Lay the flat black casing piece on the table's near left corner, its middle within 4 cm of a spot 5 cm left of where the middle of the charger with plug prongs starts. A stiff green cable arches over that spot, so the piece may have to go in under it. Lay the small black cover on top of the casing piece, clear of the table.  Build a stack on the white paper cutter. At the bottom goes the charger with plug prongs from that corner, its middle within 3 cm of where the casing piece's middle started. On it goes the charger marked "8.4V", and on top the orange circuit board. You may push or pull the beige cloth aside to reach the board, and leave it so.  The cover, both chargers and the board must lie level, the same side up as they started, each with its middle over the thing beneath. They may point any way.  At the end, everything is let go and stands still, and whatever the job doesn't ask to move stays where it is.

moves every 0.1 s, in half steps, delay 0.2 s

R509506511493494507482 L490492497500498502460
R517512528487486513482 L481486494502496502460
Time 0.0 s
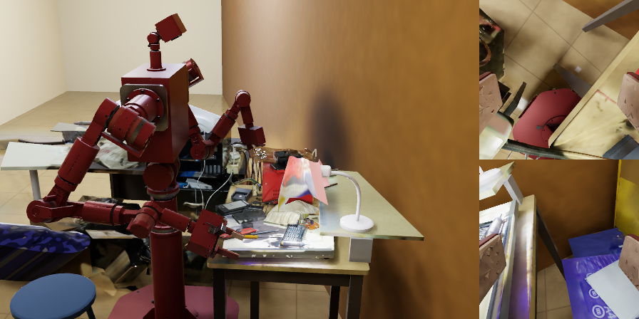C520 R500699590592537489478528407074e362673602 L520701795524597496553484417074e463686779

R536518552475466525494 L466478484508492501484
R552528575464450536500 L453474473512488503495e481502494
R552520589456438543500 L447482455518488500500e458506486
R545508598451428546500 L445490442522488498500
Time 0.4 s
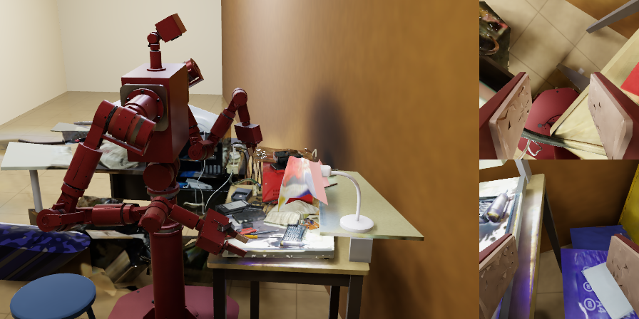C520 R506703597587550499492512401057e374679597 L515698792523597501557488418035e461686777

R526492596448424544500 L452498425516486496500
R513482597450424542500e739510492 L459504414509484493500
R503476598458424539500e719484521 L468512405491482495500e454500485
R494476597464422538500 L475514396475480497500
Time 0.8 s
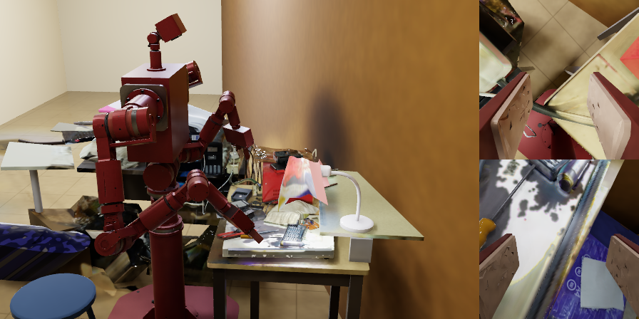C520 R513704617559579515546482413057e416689586 L505696779525596516565496424034e450686771

R486480598470416535500 L471520399468478503500
R479484599478414535500 L467526401463476510500
R475496583487426530500 L470534405462472524500
R477502571493440525500 L472544406462468538500e519502508
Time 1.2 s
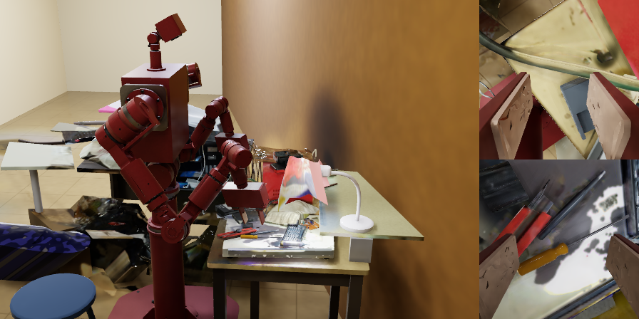C520 R511700638523596518591485462057e455682592 L498700757523597502578483439034e443686769

R485512546496464515500 L484542425468472540500
R492520521499486506500 L492536445474478535500
R495514509500494502500 L498524464482482524500
R494506503 L500514480492490515500e518504516
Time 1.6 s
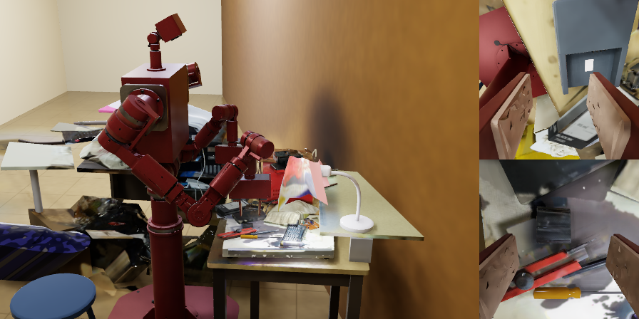C520 R508701650502598518600498498057e468676600 L493709739499598479592493462034e444687770

R496504502 L499506492497496506500e514504517
R496502502 L502500500
R496502502
R496504502
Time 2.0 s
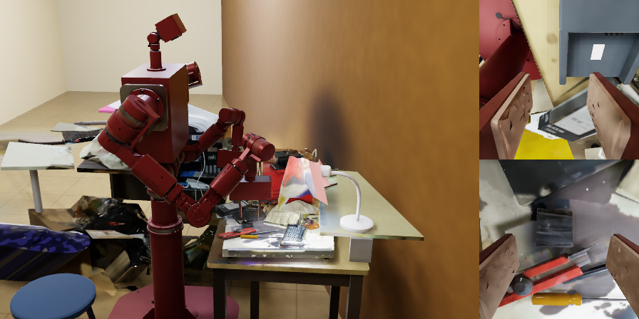C520 R508702651501598519600499499057e467676600 L493712735491596472595500469034e446687771

R496502500
hold
hold
hold
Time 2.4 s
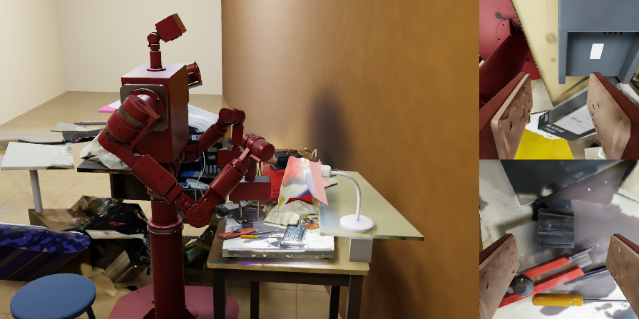C520 R508702651501598518600499500057e467677600 L493712735491596472595500469034e446687772

R498514502500502500500 L500510498
R497528506 L502520498
R493542509500504502500 L500530500e500512540
R493552511500506502500 L500536500e504514552
R495540509 L500530502
R496526504 L500520502
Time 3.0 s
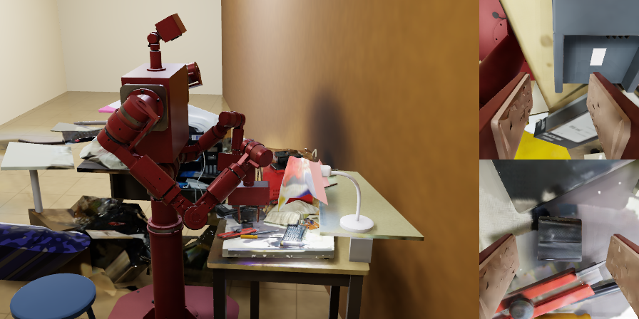C520 R507709653501598519600499498057e464679600 L493716734491596472595499469034e446688776

R500512500500500500460 L500510500500500500467e509504523
R500504500500500500460 L500504500500500500467e510502519
R500500500500500500466 L500500502500500500493
R500500500498500500466 L500500500500500500495
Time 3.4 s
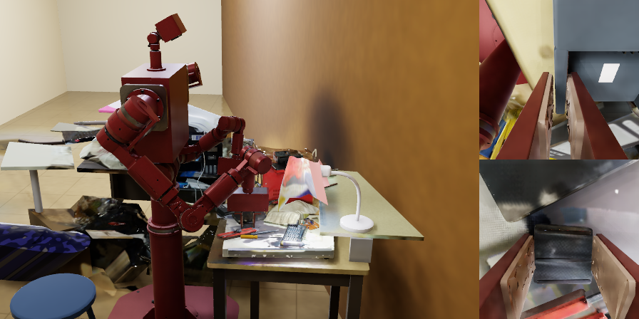C520 R506714654501598519600500497035e461681600 L493720734491596472595500469007e446690781

R500500500500500500466 L500500500500500500495
L500500500500500500495
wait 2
R500486500 L496492500
R500474500 L492484501
R500474500 L480478502e508502517
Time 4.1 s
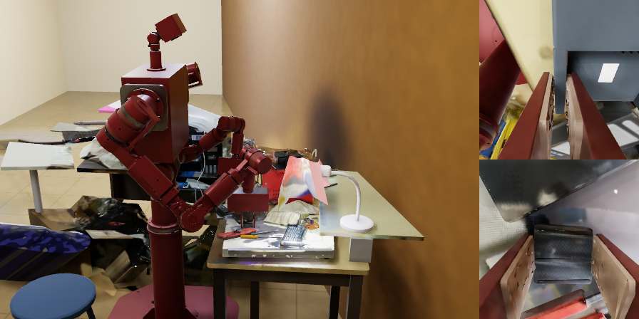C520 R506714653501598518600500497035e461681601 L493720735491596472595500469007e446690782

R500474500 L468474503e505502524
R500484500 L476482505
R500496500 L484488502
L492494501
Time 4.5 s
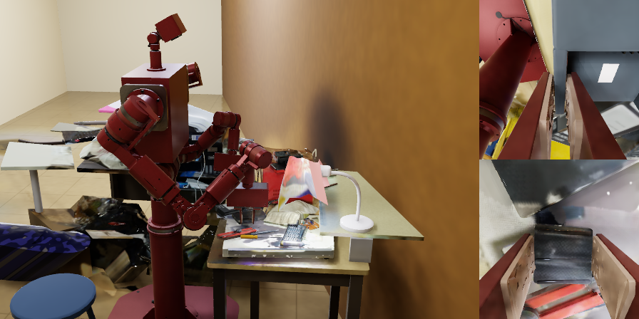C520 R506709653500598518600500497035e463679601 L489715735491596472595499469007e447690784

Le507500511
Le509500511
hold
hold
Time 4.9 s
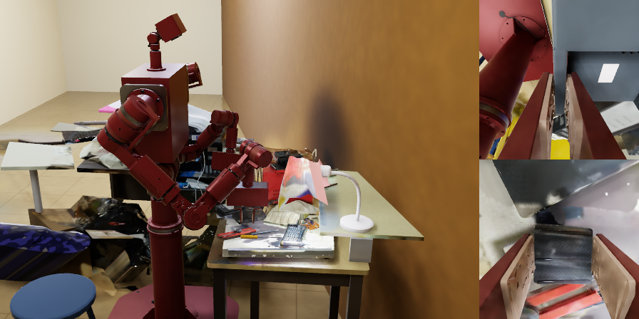C520 R506709653500598518600500497035e463679601 L487714735491596472595500469007e447690785

hold
R503494508498510500490
R503488514500522500490
R507482529500542500490
R511480543500562500490
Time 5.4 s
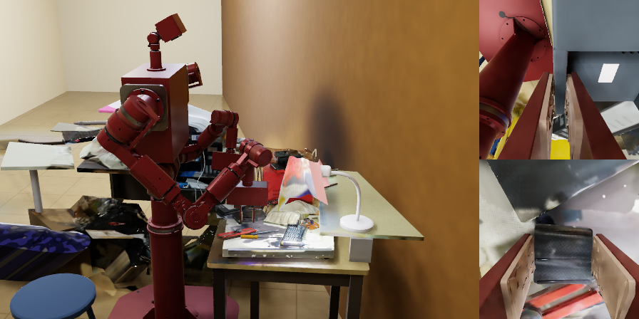C520 R506708654501598518600500491035e463679604 L487714735491596472595500469007e447690785

R514488557500576498490
R515498563500586500490
R512508557500578500490
R511516549500566500490
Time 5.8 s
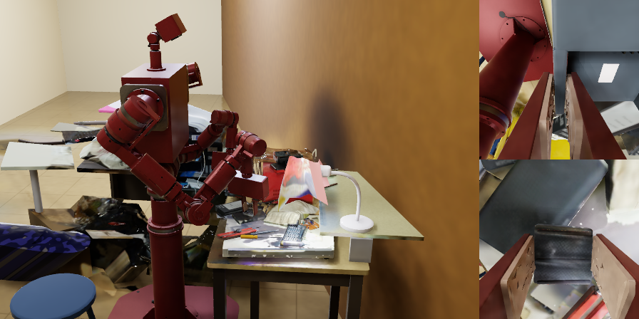C520 R509705664510598514582500442035e462679616 L487714735491596472595500469007e447690785

R507522531500544500490
R502526520500524500490
R501522508500512500490e497504492
R498518502e504504481
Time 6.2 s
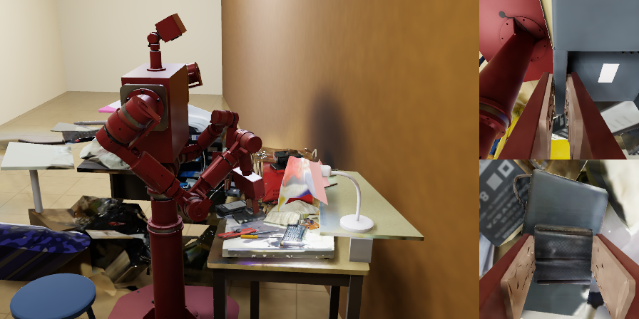C520 R512708673515598509550500413035e458680628 L487714735491596472595500469007e447690785

R500510500
hold
hold
hold
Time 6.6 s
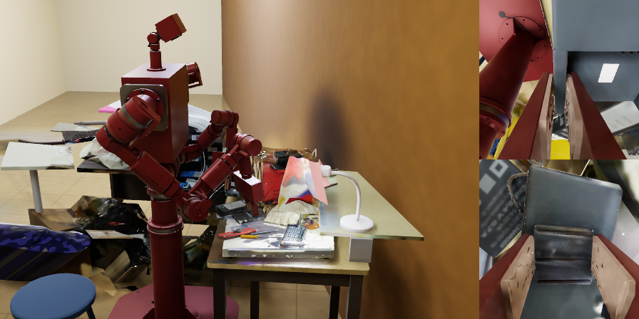C520 R512711673516598509547500412035e458680627 L487714735491596472595500469007e447690785

R500500500500500500522 L492492497505490506495
R500500500500500500522 L481484496507480509495
R498488498500500500513 L481466514515462506495
R498478498 L484450534525446503495e512488462
R500482500506504485518e492510479 L506454556525444491495e516492480
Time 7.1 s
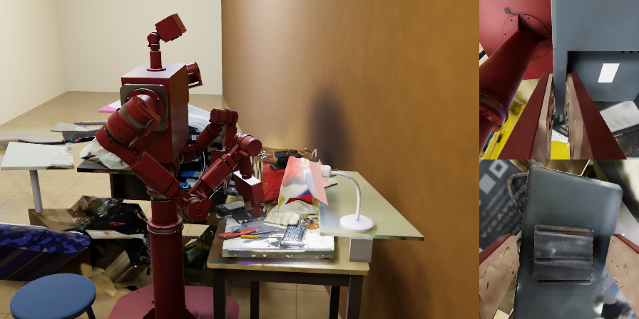C520 R511711673516598509547500412057e457681626 L485711736490597476598505481007e447689781

R504486502511508469518e466528461 L528462575526448479495
R504494500516510460500 L537476581526448479495
R506500499521512453500 L541488582522452480495e494502503
R506504497520512458500 L539496578520458482495e486502502
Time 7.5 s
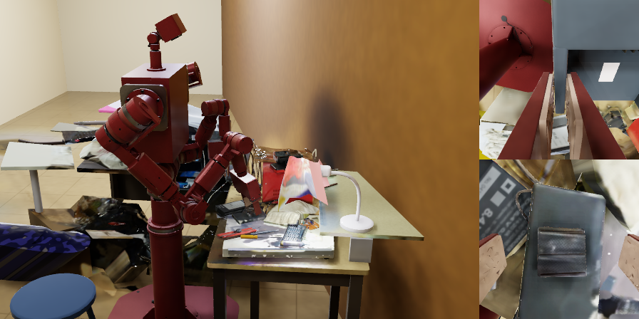C520 R512707674532594514543499410074e453684622 L487702749505600493597496524007e449688777

R504504498518510462500 L534500573517462486495
R502512498510506479500 L523500550511476491495
R500520498503502494500 L513498531507488493495e485500492
R500512498 L506498515504494496495e482500482
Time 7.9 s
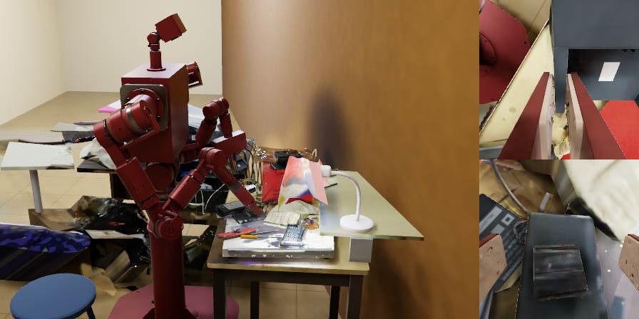C520 R514708673559578522535500406074e436692611 L495701765517598511585480549007e449688779

L500500502
hold
hold
hold
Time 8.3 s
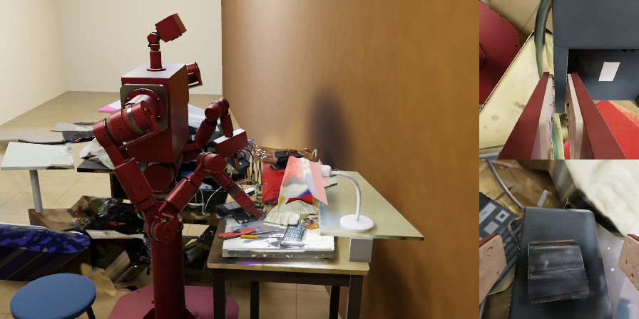C520 R514710673561576522534500406074e433692609 L496701768519597514582476552007e447689778

R500506502500498500500
R500514504500496500500
R498516502
R500516500
R500510500500500500460
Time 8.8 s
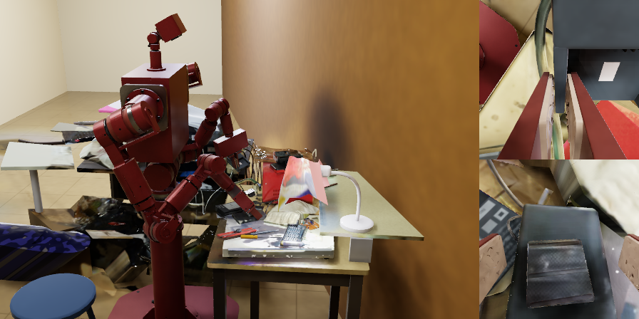C520 R514711673560576523535500406074e432692608 L496701768519597514582476552007e447689778

R500502500500500500460
R500500500500500500460
R500500500500500500460
R500498500500500500460
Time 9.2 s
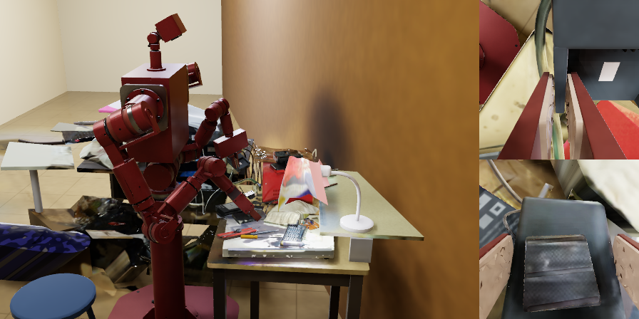C520 R514713673560576523536500407061e431693608 L496701768519597514582476552007e447689778

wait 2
R500490500
R500478500
R500476500
R500478502
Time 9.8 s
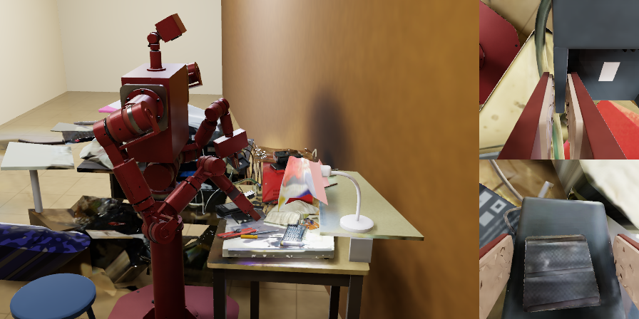C520 R513712673560577523536500407061e432693608 L496701768519597514582476552007e447689778

R500488500
R500496500e493502507
Re493502507
hold
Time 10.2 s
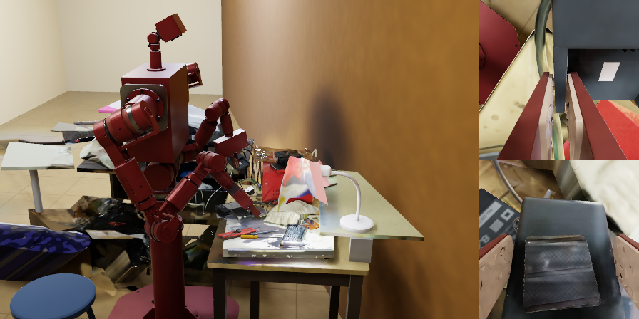C520 R513709674560577523536500407061e433692609 L496701768519597514582476552007e447689778

hold
hold
R499498510500496500490
R496498521500492500490
R490498541500484498490
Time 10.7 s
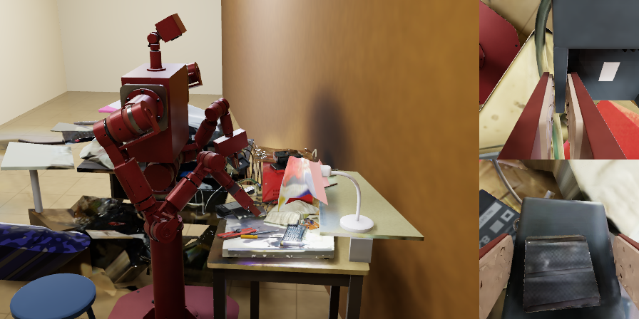C520 R513709674560577523536500407061e433692610 L496701768519597514582476552007e447689778

R486496560500478500490
R482494578500472500490
R479494589500468500490
R478496593502468500490
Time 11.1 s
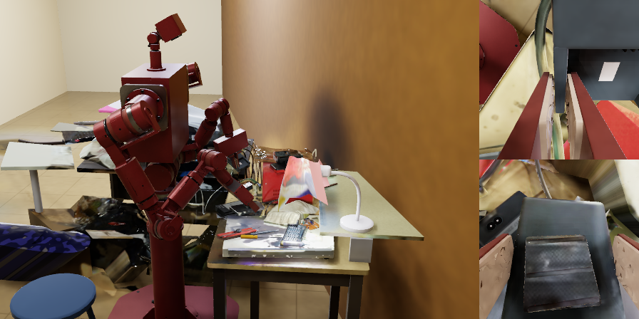C520 R511708684556577531548500413061e435692613 L496701768519597514582476552007e447689778

R476496593502470500490e514492541
R472496594500470500490e515490545
R470496592500470500490
R470496592500470500490
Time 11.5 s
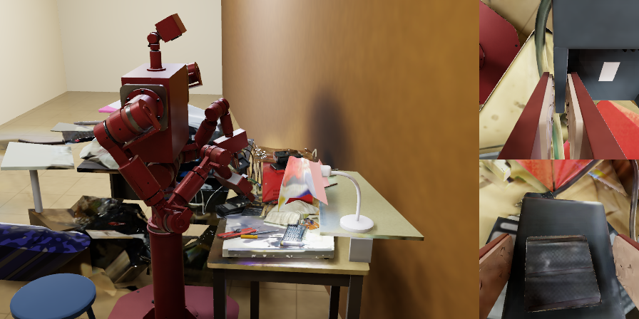C520 R506707704547577544568500427061e440690620 L496701768519597514582476552007e447689778

R469498590500472500490
R474506591502470500490
R478512591502470500490
R487524584500472500490
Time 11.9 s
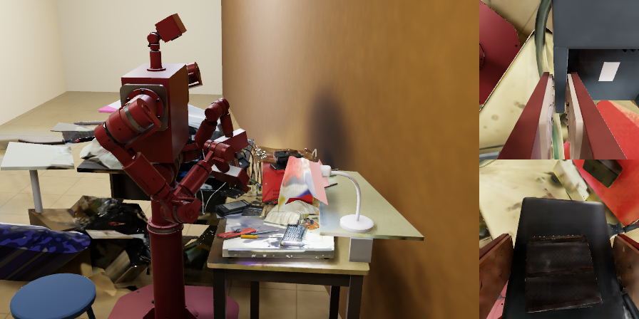C520 R500708724536577553583500444061e445686629 L496701768519597514582476552007e447689778

R496532577500474500490e541472530
R505540562500478502490e541474522
R510540551500478500490
R510540537500484500490
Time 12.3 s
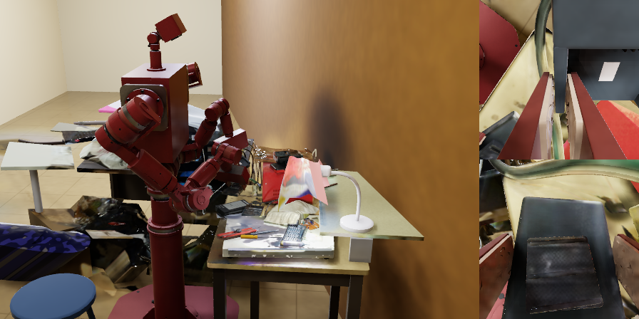C520 R497714741524576560593501462061e451681636 L496701768519597514582476552007e447689778

R511532531500488500490
R508524519500492500490
R503516508
R500508502
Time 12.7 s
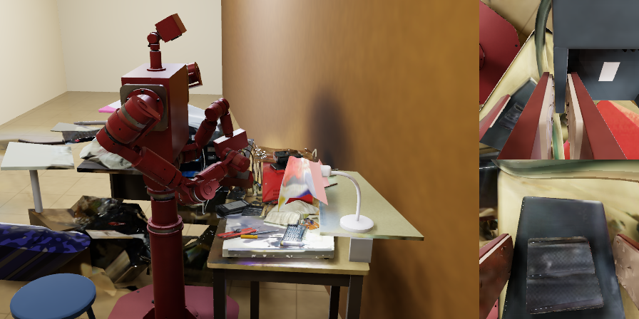C520 R500722749517576562596500474061e455678641 L496701768519597514582476552007e447689778

hold
hold
hold
R500500500500498500514
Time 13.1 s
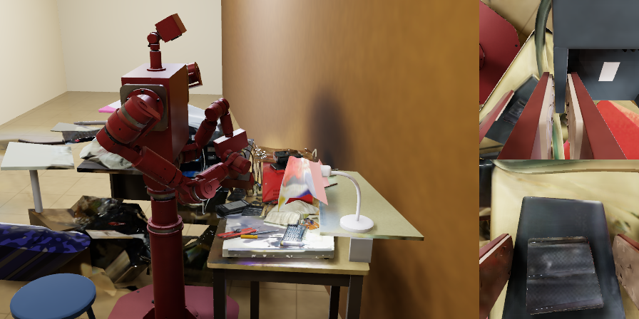C520 R500723750516576562597500474061e455677641 L496701768519597514582476552007e447689778

R500500500500500500514
R500500500500500500507
hold
hold
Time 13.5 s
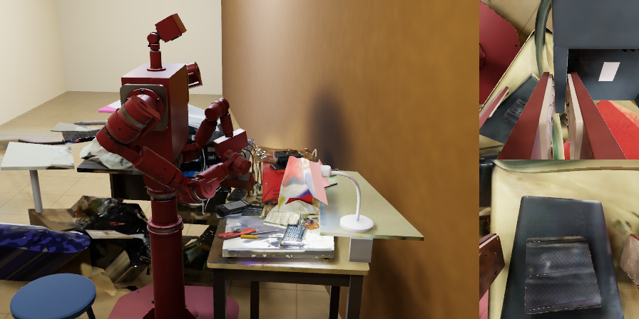C520 R500723750516576562597500474076e455677641 L496701768519597514582476552007e447689778

hold
R497490492
R496480484
R495468470498502500477
R494458460498504502477 Le484496478
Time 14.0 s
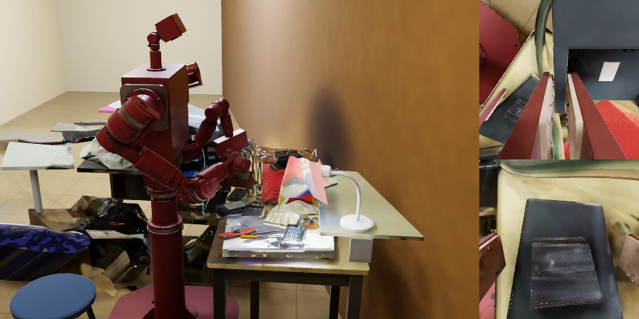C520 R499721749516576563597500475075e456677640 L496701768519597514582476552007e447688778

R504452445496510504493 Le481496474
R513448430493518509500
R528450423489526511500 L499498488498506502495
R543456415487532513500e540482476 L499496474498510502495
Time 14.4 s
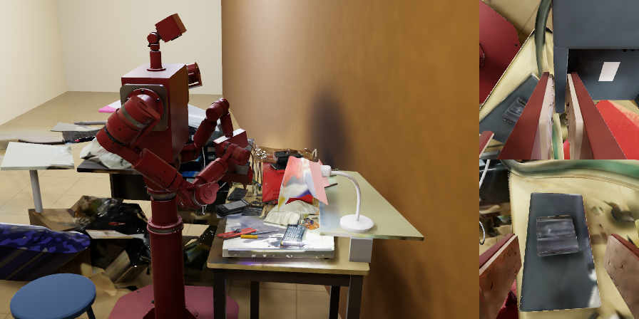C520 R499712739517578560595503469053e458678635 L496701768519597514582476553007e445688775

R559464411488536515500e548478475 L498492442496520502495
R574468405488538515500 L497488416492530503495
R580474405487540513500 L497488396490536503495
R583480409487540513500 L497492382490538505495
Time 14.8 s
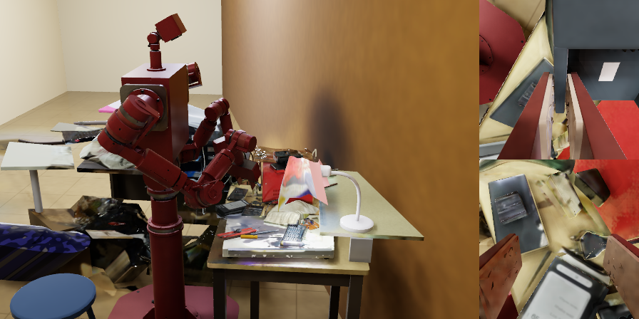C520 R509703720521585548583510446053e465675630 L496700759518598509588479544007e447687772

R585480408489540513500 L503500375489542507495
R585480408491542511500 L505504375487544509495
R585484408489544509500 L506510373487544509495
R585488408489544507500 L510512370487542509495
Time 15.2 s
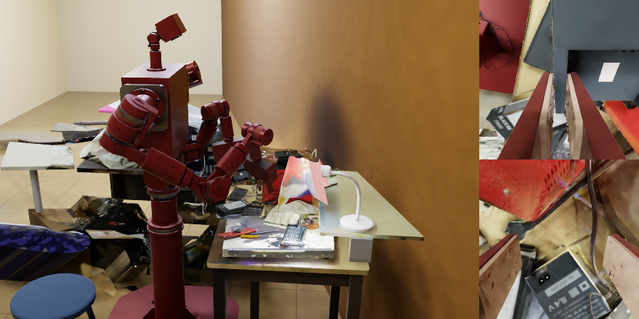C520 R527699700524591533561512422053e474669627 L495700733513599497598487517006e454683767

R585494410490544505500 L510512368485540508495
R585502410490544505500 L510512368483540506495
R576514423492540503500 L508510366485538508495
R566520437492534499500 L508510366487534507495
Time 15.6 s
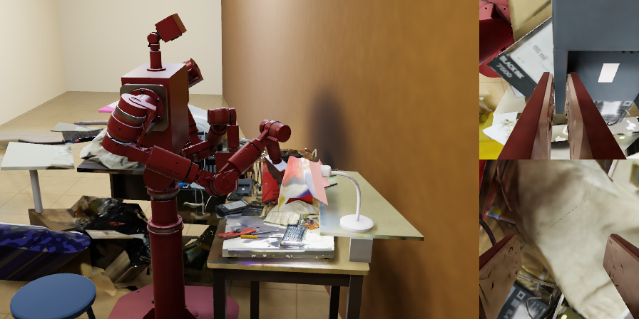C520 R545697680527595516530508405053e481662623 L496704706502599485599496488007e468677765

R555526448492530499500e503490512 L510508372486532503495
R548530457494526497500e500494516 L511506378486530503495
R529526473496518498500 L511504400488524503495
R516516484498510498500 L508504421490520501495
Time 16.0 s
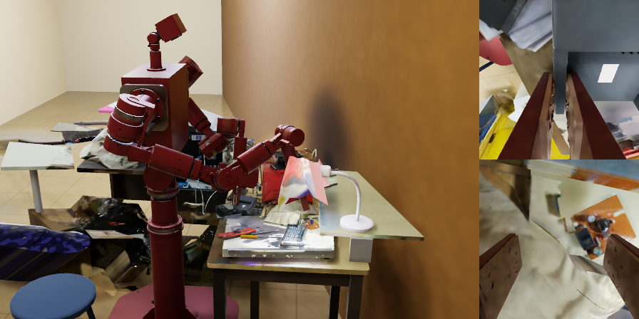C520 R560702666531595503505502400053e484658623 L496708681490597478594502465006e486663761

R507508493 L504500445492514497495
L507498469493508495494
L500498478494508497495
L500500500500500500494
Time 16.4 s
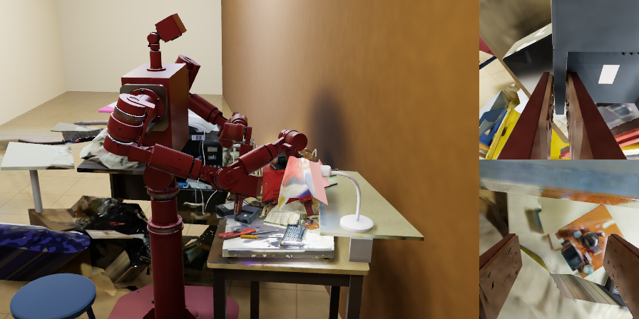C520 R563705664532595500498501400053e484657624 L497709669485596476590503457007e498646758

L500500500500500500494
L501492490496504496494
L499488476491508493494
L502490478493508493494
